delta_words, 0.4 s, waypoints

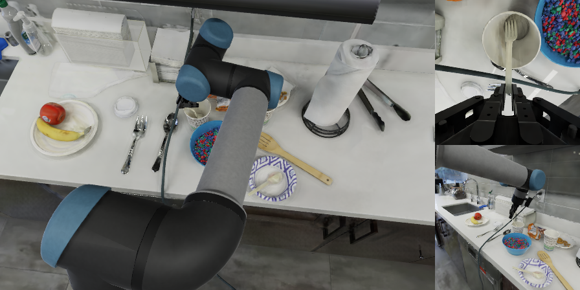R -106 777 551, -37 93 0, 29 12 -95, 9. Camera 950, 0 89 46, 100 0 0

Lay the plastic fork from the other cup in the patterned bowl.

R left 4 up 52 near 9 tipaway 3 ccw 3 tipright 1 close 9
